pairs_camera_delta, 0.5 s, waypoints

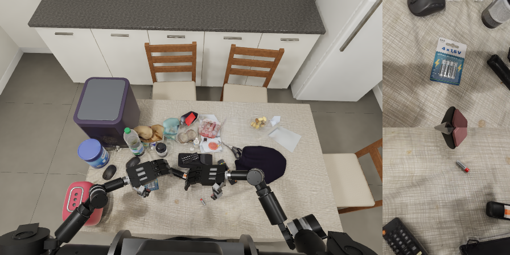R 97 366 1238, -53 85 -1, -40 -24 88, 113, tips -36 85 166, 54 205 223, 49 232 198, 53 252 166. L -227 329 1248, 67 70 25, -26 53 -81, 115, tips -32 -93 163, 49 -213 208, 42 -241 185, 42 -259 152. Camera 1371, 0 -47 -88

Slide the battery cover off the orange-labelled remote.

R: position x=+0 y=+0 z=+0 grip=-1 thumb thumb_x=+0 thumb_y=+0 thumb_z=+0 index index_x=+0 index_y=+0 index_z=+0 middle middle_x=+0 middle_y=+0 middle_z=+0 ring ring_x=+0 ring_y=+0 ring_z=+0 | L: position x=+32 y=+19 z=+10 rotation rx=-1.1 ry=-1.2 rz=-7.1 grip=-1 thumb thumb_x=+0 thumb_y=+0 thumb_z=+0 index index_x=+0 index_y=+0 index_z=+0 middle middle_x=+0 middle_y=+0 middle_z=+0 ring ring_x=-1 ring_y=+0 ring_z=+0
